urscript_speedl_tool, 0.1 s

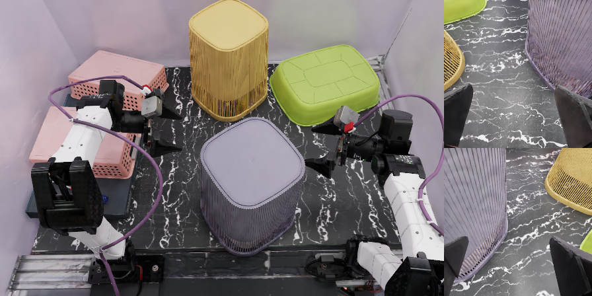R 204 722 445, -90 20 39, 37 -12 92, 92. L -138 739 504, 96 26 9, 6 9 -99, 92. Camera 952, -2 85 52, 100 3 0

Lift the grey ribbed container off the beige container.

speedl(in_tool([-0.062, -0.209, -0.056, -0.10, -0.19, 0.09]), a=5) # right
rq_move(1) # right
speedl(in_tool([-0.013, 0.194, 0.071, -0.10, -0.19, -0.04]), a=5) # left
rq_move(0) # left
